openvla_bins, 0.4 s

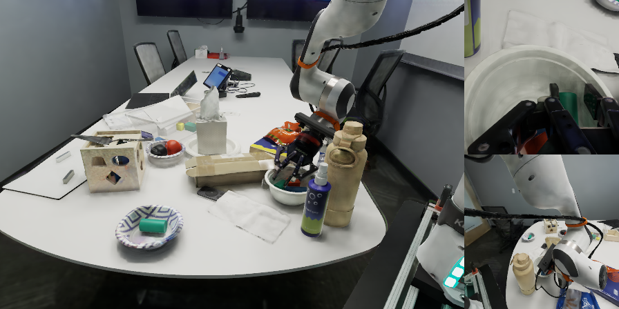R 140 72 785, -62 76 -22, -77 -53 36, 33. Camera 467, 3 -90 -44

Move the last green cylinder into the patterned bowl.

125 134 129 128 128 128 97
